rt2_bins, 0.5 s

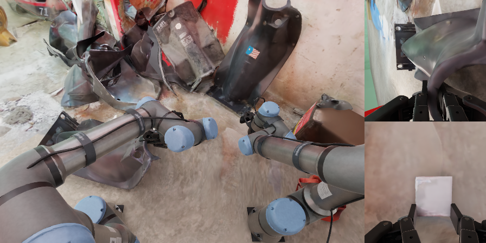R 384 -335 25, -1 1 -100, 45 -89 -1, 49. L 272 184 248, 16 81 -57, -11 -56 -82, 16. Camera -134 40 980, 57 -2 -82, 1 -100 3

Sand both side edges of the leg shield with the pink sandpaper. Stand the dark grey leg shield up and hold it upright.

0 128 127 124 127 127 128 144 128 128 124 128 128 128 254
